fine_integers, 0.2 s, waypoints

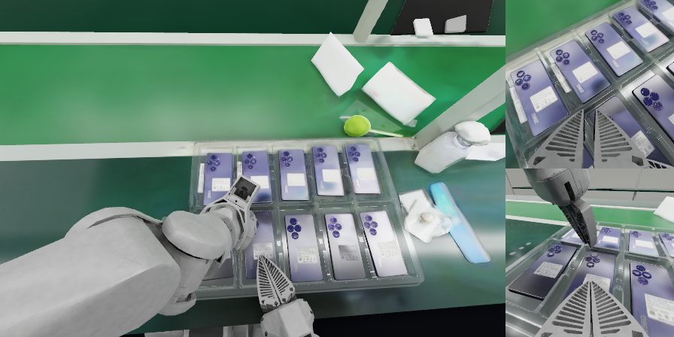R 476 -151 27, 82 25 -52, 29 -96 0, 0. L 593 -112 50, 35 -22 -91, -56 -83 -2, 17. Camera 460 -100 611, 41 -6 -91, -6 -100 5
47648,-15144,2674,-25924,-3933,-14563,0,59325,-11190,5028,28390,-8728,6152,1691

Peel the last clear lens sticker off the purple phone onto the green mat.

47571,-15268,2489,-25991,-3952,-14508,0,58568,-13280,3979,28338,-8762,6048,1816
